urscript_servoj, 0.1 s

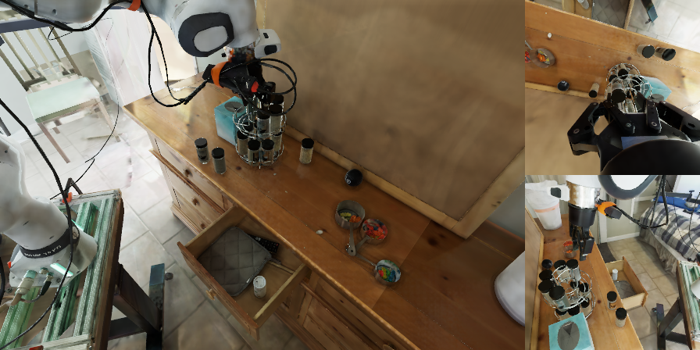R joints 14 4 2 -112 7 128 -33, 597 195 272, 18 17 -97, -73 68 -1, 60. Camera 465 -495 736, 15 66 -74, 98 -22 0
servoj([0.2530, 0.0722, 0.0312, -1.9613, 0.1158, 2.2405, -0.5846])
rq_move(80)

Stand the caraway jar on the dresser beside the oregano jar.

servoj([0.2415, 0.1310, 0.0303, -1.8833, 0.1479, 2.2160, -0.6426])
rq_move(79)
